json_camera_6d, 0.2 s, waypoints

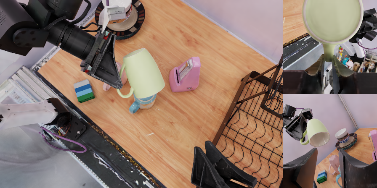R 145 125 413, -12 -98 -14, 78 -18 60, 36. L -55 -29 438, 81 41 42, 40 14 -90, 13. Camera 763, 0 -25 -97
{"right": {"position": [0.145, 0.125, 0.413], "rotation": [0.617, 0.039, -0.786, 0.778, -0.184, 0.601], "gripper": 0.036}, "left": {"position": [-0.055, -0.029, 0.438], "rotation": [0.430, -0.901, 0.054, 0.404, 0.138, -0.904], "gripper": 0.013}}

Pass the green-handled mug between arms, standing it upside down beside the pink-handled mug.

{"right": {"position": [0.146, 0.125, 0.409], "rotation": [0.612, 0.056, -0.789, 0.783, -0.186, 0.594], "gripper": 0.036}, "left": {"position": [-0.096, -0.046, 0.468], "rotation": [0.454, -0.891, -0.003, 0.504, 0.259, -0.824], "gripper": 0.000}}
